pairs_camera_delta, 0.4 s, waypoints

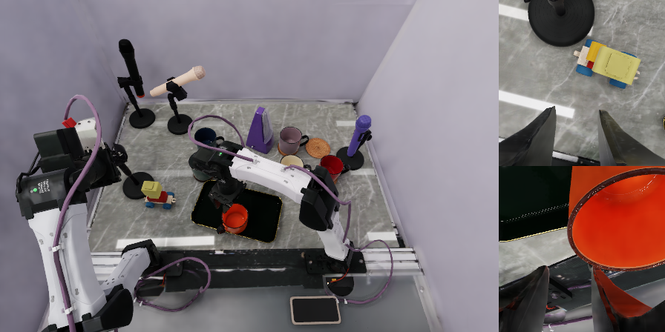R -85 130 772, -1 52 85, 84 47 -28, 30. L -371 17 629, -20 -21 96, 96 -22 15, 30. Camera 858, 2 -51 -86

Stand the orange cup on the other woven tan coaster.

R: position x=+0 y=+23 z=+40 rotation rx=+0.1 ry=-0.4 rz=+0.1 | L: grip=+1
